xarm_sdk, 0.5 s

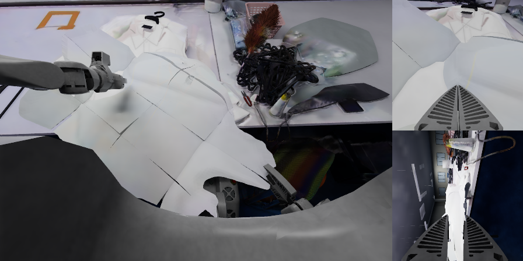R 41 -212 113, 89 43 -14, -12 -6 -99, 34. L 475 375 114, 71 1 -70, 1 -100 0, 0. Base. Head 0 60. Camera -110 26 653, 50 1 -87, 0 -100 -1
right.set_servo_cartesian([40.8, -212.3, 113.5, -97.9, 0.0, -64.0])
right.set_gripper_position(238)
left.set_servo_cartesian([475.2, 375.5, 114.2, -179.8, -45.5, 0.4])
left.set_gripper_position(0)
base.move(0.0, 0.0, 0.0)
head.move(0.0, 59.8)

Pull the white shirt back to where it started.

right.set_servo_cartesian([40.4, -210.1, 124.7, -97.9, 0.0, -64.0])
right.set_gripper_position(205)
left.set_servo_cartesian([475.2, 375.6, 114.2, -179.8, -45.5, 0.5])
base.move(0.1, 0.0, 0.0)
head.move(0.0, 59.6)
